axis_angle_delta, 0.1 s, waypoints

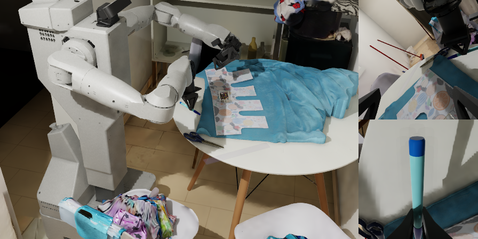R 412 153 55, 17 -11 -98, 48 88 -1, 10. L 502 365 200, -1 -99 -10, -73 8 -68, 83. Camera 931 -1452 1140, -28 78 -56, 94 34 0

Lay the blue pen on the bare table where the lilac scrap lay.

right position: -3.3 5.0 -0.5; rotation: 0.09 -0.08 -0.99 8.4; gripper: 0.0
left position: -1.4 2.6 -0.6; rotation: -0.92 -0.36 0.12 5.8; gripper: 8.5
